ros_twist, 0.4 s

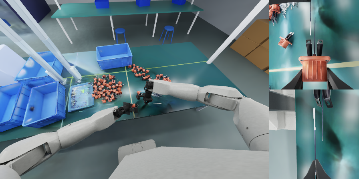R 471 -139 95, -36 16 -92, 93 1 -37, 1. L 472 -5 97, 40 -62 -67, -79 14 -60, 32. Base. Head -12 57. Camera 170 45 852, 53 -12 -84, -20 -98 2

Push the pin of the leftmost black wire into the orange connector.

right_twist: {linear: {x: 0.005, y: 0.007, z: -0.004}, angular: {x: 0.00, y: -0.01, z: -0.01}}
right_gripper: {position: 0.000}
left_twist: {linear: {x: 0.000, y: 0.000, z: 0.000}, angular: {x: 0.00, y: 0.00, z: 0.00}}
left_gripper: {position: 0.000}
cmd_vel: {linear: {x: 0.000, y: 0.000}, angular: {z: 0.000}}
head: {pan: 0.00, tilt: 0.00}
